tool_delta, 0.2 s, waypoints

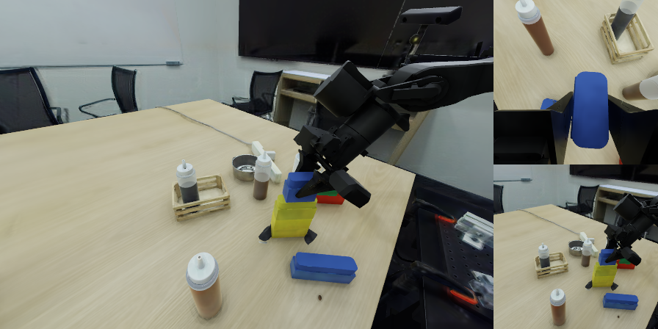R 117 238 265, -57 82 -9, -15 0 99, 28. Camera 421, 2 57 82, 100 -4 0

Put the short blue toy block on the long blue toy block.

R502492489500501500472
